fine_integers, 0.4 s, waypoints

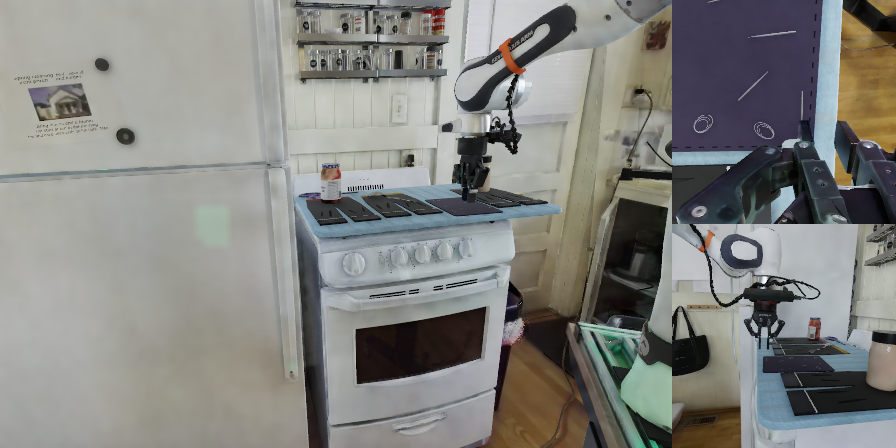R 360 356 99, -4 0 -100, -85 -53 3, 22. Camera -641 331 311, 88 37 -28, 38 -92 -4
35988,35569,9876,27319,-15069,-529,2237

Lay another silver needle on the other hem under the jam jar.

36888,35811,8975,27604,-14937,2,2201
